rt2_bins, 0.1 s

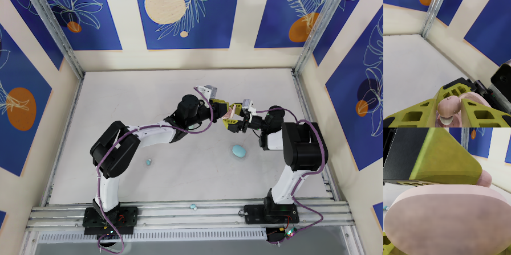R 357 -152 165, 34 94 0, 94 -34 0, 58. L 378 -141 210, 49 -86 -15, -72 -50 48, 19. Camera -179 -9 961, 52 0 -86, -2 -100 -1

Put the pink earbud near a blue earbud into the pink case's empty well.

0 128 128 128 128 128 128 206 128 128 127 128 128 128 214
